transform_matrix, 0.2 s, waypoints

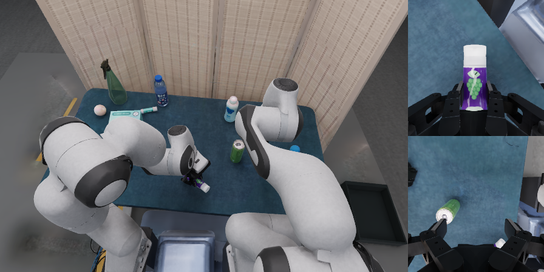R 333 -253 310, 1 1 -100, -100 2 -1, 85. L 265 -14 83, -16 -23 -96, -79 61 -1, 29. Camera -179 -48 1108, 56 1 -83, 6 -100 2
right matrix: -0.019 -1.000 0.014 0.333 -1.000 0.019 0.011 -0.253 -0.011 -0.014 -1.000 0.310; gripper: 0.085
left matrix: -0.592 -0.790 -0.162 0.265 -0.756 0.613 -0.228 -0.014 0.279 -0.012 -0.960 0.083; gripper: 0.029

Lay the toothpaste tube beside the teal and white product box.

left matrix: -0.430 -0.886 -0.172 0.285 -0.766 0.459 -0.450 0.005 0.478 -0.061 -0.876 0.153; gripper: 0.000
